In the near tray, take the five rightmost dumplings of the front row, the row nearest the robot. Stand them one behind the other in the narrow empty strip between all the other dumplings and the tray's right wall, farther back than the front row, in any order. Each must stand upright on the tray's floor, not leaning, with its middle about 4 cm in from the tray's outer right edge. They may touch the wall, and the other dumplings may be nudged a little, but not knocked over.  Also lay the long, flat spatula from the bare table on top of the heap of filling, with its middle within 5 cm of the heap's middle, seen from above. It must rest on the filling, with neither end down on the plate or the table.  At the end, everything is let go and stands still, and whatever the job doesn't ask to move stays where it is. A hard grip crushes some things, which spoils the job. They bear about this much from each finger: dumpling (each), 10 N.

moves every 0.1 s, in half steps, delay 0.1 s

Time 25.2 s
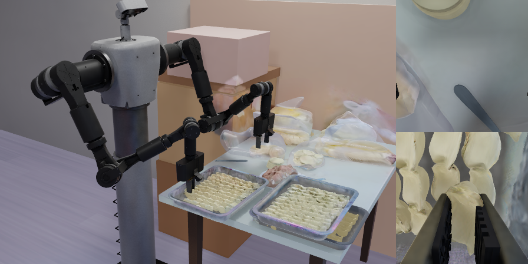C520 R495713651500600500443500418012e420677629 L580700753496600501443499418080e527681791

R509500484
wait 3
R496506493e492504496
R489518483e482510491
R488520482e479510487
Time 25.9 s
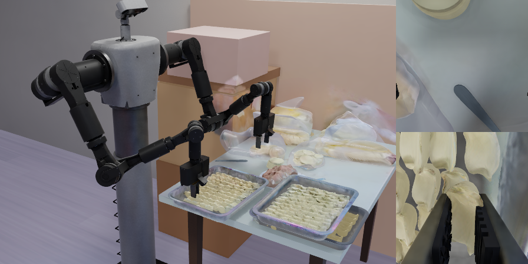C520 R497714645500600500440500420012e421675625 L580700753496600501443499418080e527681791

R491512490e487506492
R498504497
hold
hold
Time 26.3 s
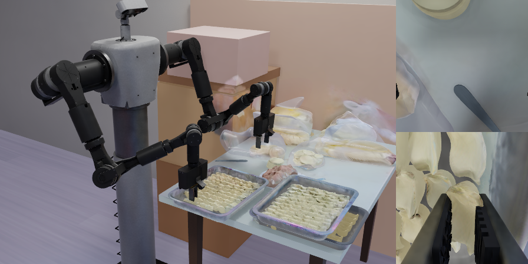C520 R496716644500600500440500420012e419676624 L580700753496600501443499418080e527681791

hold
R497506495
R493512490
R492520491
R495522496
R497522499
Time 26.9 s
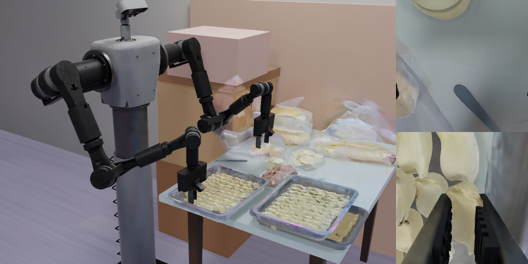C520 R495718643500600500440500420012e418677623 L580700753496600501443499418080e527681791

R499512498
R503504505
R507502510
R508502512
